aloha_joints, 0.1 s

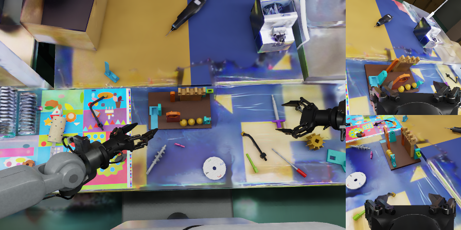R joints 76 11 -152 92 55 14 -43, 383 -345 165, 23 63 -74, 94 -34 -1, 89. L joints 156 12 -76 -128 -99 -9 -7, 349 101 224, 54 -65 -53, -35 -75 56, 89. Camera 136 23 1135, 26 -1 -96, -3 -100 0
[2.729, 0.218, -1.321, -2.226, -1.725, -0.158, -0.114, 1.00, 1.328, 0.187, -2.650, 1.604, 0.956, 0.251, -0.745, 1.00]

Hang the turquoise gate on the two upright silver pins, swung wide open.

[2.789, 0.288, -1.308, -2.241, -1.795, -0.199, -0.182, 1.00, 1.328, 0.187, -2.650, 1.604, 0.956, 0.251, -0.745, 1.00]
